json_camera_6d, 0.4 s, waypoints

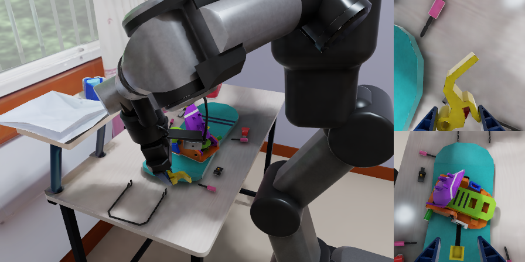R 20 -236 1052, -19 98 -12, -96 -16 23, 35. L -72 116 829, 27 73 63, 6 64 -76, 37. Camera 601, 0 -87 -50
{"right": {"position": [0.020, -0.236, 1.052], "rotation": [-0.206, -0.158, -0.966, -0.961, -0.155, 0.231], "gripper": 0.035}, "left": {"position": [-0.072, 0.116, 0.829], "rotation": [0.962, -0.243, -0.125, 0.063, 0.644, -0.762], "gripper": 0.037}}

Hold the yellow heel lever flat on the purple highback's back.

{"right": {"position": [0.005, -0.228, 1.028], "rotation": [-0.681, -0.175, -0.711, -0.707, -0.096, 0.701], "gripper": 0.034}, "left": {"position": [-0.062, 0.046, 0.870], "rotation": [0.812, -0.581, 0.050, 0.481, 0.618, -0.621], "gripper": 0.000}}
